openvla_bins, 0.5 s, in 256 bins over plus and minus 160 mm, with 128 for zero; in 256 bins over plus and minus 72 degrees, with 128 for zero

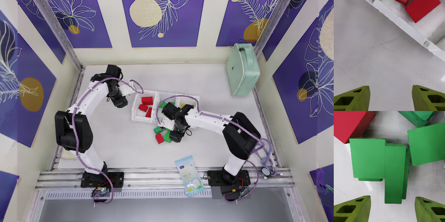R 52 124 965, -10 45 89, 36 -82 46, 42. L -241 -58 975, 6 24 97, 48 84 -24, 40. Camera 946, -1 -50 -86

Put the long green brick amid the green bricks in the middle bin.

124 132 138 129 127 128 116 128 128 128 127 128 128 111
